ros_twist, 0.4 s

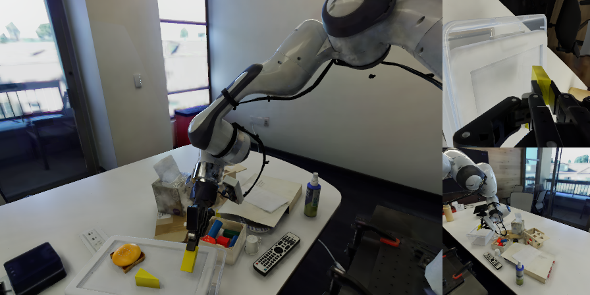R 516 217 177, -35 72 -60, -24 55 80, 13. Camera 149 530 629, 60 -71 -37, -77 -63 -3

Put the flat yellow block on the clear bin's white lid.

twist: {linear: {x: 0.001, y: 0.001, z: -0.002}, angular: {x: 0.01, y: 0.01, z: 0.00}}
gripper: {position: 0.000}
